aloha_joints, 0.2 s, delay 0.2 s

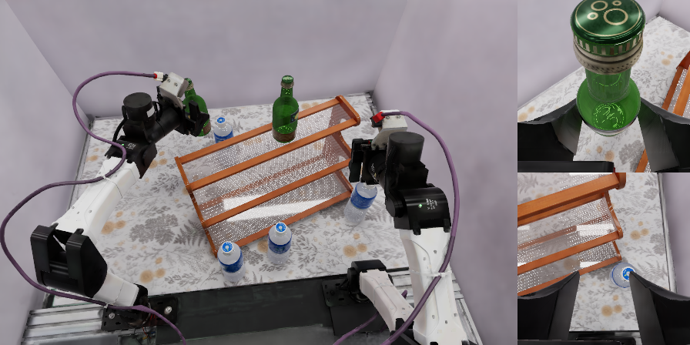R joints -1 47 71 -54 0 1, 230 -305 317, 87 -1 -50, -1 -100 0, 60. L joints -19 88 77 0 20 5, 445 98 321, 77 -61 -18, -62 -78 -3, 63. Camera -179 -27 953, 54 -3 -84, -9 -100 -2
[-0.327, 1.536, 1.350, -0.002, 0.341, 0.083, 0.68, -0.018, 0.817, 1.236, -0.947, -0.007, 0.013, 0.65]

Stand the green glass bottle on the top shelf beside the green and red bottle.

[-0.519, 1.518, 1.691, -0.422, 0.202, 0.032, 0.23, -0.018, 0.817, 1.236, -0.947, -0.007, 0.013, 0.65]
